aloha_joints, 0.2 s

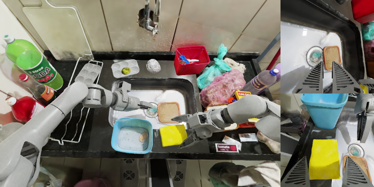R joints -48 -64 -51 -122 18 -34 65, 383 -69 22, -8 55 -83, 99 14 0, 119. L joints 29 50 74 -75 -121 54 5, 532 58 -29, 14 -68 -72, -8 -74 67, 29. Camera 242 97 735, 44 1 -90, 1 -100 -1
[0.500, 0.878, 1.283, -1.315, -2.114, 0.942, 0.087, 0.24, -0.832, -1.124, -0.896, -2.130, 0.312, -0.596, 1.128, 0.99]

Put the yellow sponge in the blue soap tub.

[0.712, 1.242, 1.135, -1.775, -2.039, 0.609, 0.076, 0.25, -0.812, -1.127, -0.933, -2.129, 0.324, -0.593, 1.107, 1.00]
